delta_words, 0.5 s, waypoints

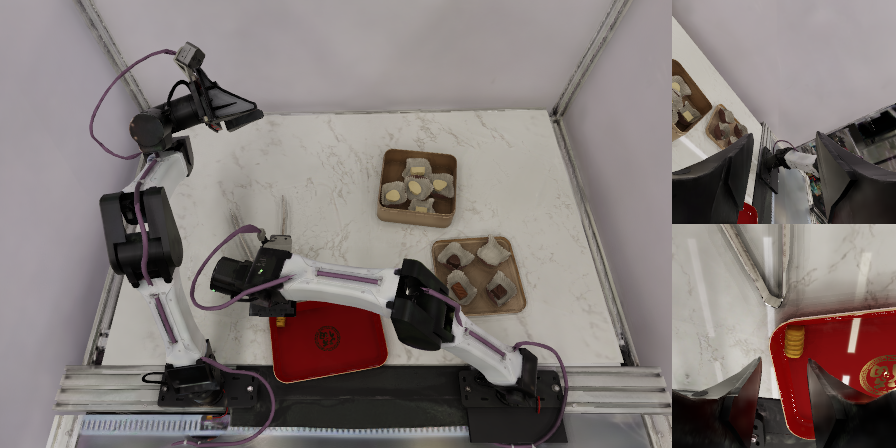R -159 902 314, -8 93 36, 100 8 0, 38. L -179 616 603, 95 -18 25, -3 -87 -50, 51. Camera 969, -3 87 49, 100 3 0

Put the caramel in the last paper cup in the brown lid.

R right 2 down 16 away 2 ccw 1 tipright 2 close 6 L open 1
